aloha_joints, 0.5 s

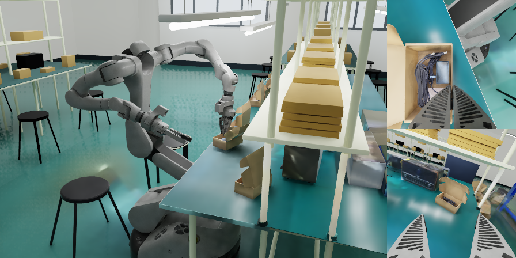R joints -155 5 5 -168 -20 -24 17, 364 -257 202, 93 0 -36, 12 -95 30, 119. L joints -26 64 131 -118 -15 22 -61, 422 231 67, -5 -10 -99, -92 40 0, 2. Camera 901 -1675 814, -31 89 -34, 94 33 0
[-0.449, 1.119, 2.289, -2.054, -0.266, 0.388, -1.059, 0.02, -2.700, 0.096, 0.088, -2.924, -0.354, -0.417, 0.297, 0.99]

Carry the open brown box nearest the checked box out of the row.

[-0.380, 0.962, 2.176, -2.118, -0.453, 0.681, -0.945, 0.00, -2.700, 0.096, 0.088, -2.924, -0.354, -0.417, 0.297, 0.99]
